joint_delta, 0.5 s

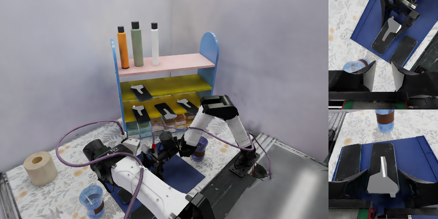R joints 49 121 53 53 -34 -3, 255 136 36, 10 97 -24, 99 -12 -9, 74. L joints 2 58 56 -62 34 56, 212 244 169, 38 -54 -75, -86 -51 -7, 39. Camera -201 457 750, 60 -59 -54, -70 -71 0

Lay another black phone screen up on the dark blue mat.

R502539535559455477476 L525540502451610613500
